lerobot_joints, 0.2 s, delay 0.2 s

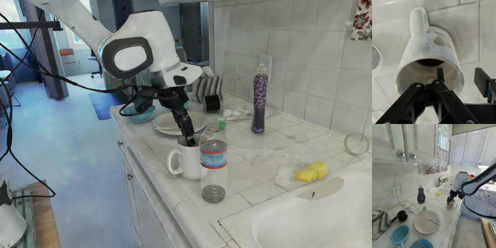R joints 7 -4 -21 -144 -5 156 8, 508 -128 88, 24 -8 -97, 30 95 0, 46. Camera 168 -688 405, 47 79 -38, 85 -53 -6
{"j1.pos": 6.5, "j2.pos": -4.0, "j3.pos": -20.9, "j4.pos": -143.9, "j5.pos": -5.4, "j6.pos": 155.5, "j7.pos": 8.4, "grip.pos": 52}

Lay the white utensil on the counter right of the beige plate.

{"j1.pos": 6.5, "j2.pos": -5.2, "j3.pos": -20.8, "j4.pos": -144.2, "j5.pos": -5.6, "j6.pos": 154.6, "j7.pos": 8.6, "grip.pos": 51}
